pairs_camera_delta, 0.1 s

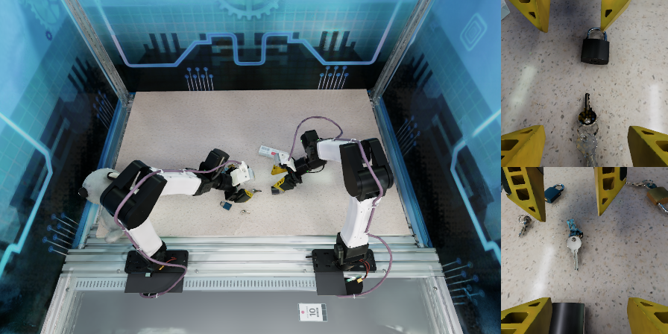R 93 46 1013, -81 43 40, -12 -79 60, 49. L -9 75 1001, 76 21 62, 19 84 -52, 57. Camera 946, -1 -51 -86

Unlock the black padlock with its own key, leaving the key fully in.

R: position x=+10 y=+1 z=-15 rotation rx=+5.1 ry=-2.8 rz=+2.1 grip=+1 | L: position x=+2 y=-2 z=-2 rotation rx=+0.5 ry=+0.5 rz=+0.0 grip=+1
